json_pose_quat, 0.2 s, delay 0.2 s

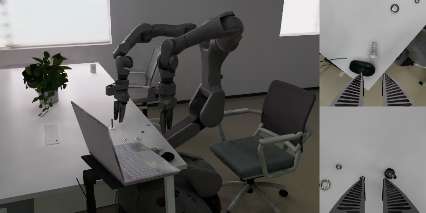R 565 -44 78, 14 4 -99, 32 -95 1, 44. L 414 343 152, 0 0 -100, -77 -64 0, 45. Camera 964 1745 817, -32 -88 -34, -94 34 0
{"right": {"position": [0.565, -0.044, 0.078], "rotation": [0.008, -0.984, -0.160, -0.075], "gripper": 0.044}, "left": {"position": [0.414, 0.343, 0.152], "rotation": [0.002, 0.906, -0.423, 0.001], "gripper": 0.045}}

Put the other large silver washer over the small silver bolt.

{"right": {"position": [0.499, 0.056, 0.051], "rotation": [0.011, -0.974, -0.220, -0.051], "gripper": 0.045}, "left": {"gripper": 0.047}}
